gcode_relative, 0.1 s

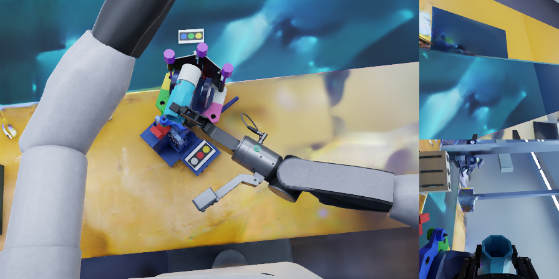R 375 65 231, 61 79 6, 1 -9 100, 42. L 615 -121 326, 39 -53 -76, -9 -84 54, 54. Camera 151 -13 854, 25 3 -97, -9 -99 -6

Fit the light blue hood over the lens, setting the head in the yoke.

T1 G91 G1 X1.8 Y-0.2 Z-3.3 A0.0 B0.0 C0.0 S0.0
T2 G91 G1 X0.0 Y0.0 Z0.0 A0.0 B0.0 C0.0 S54.9
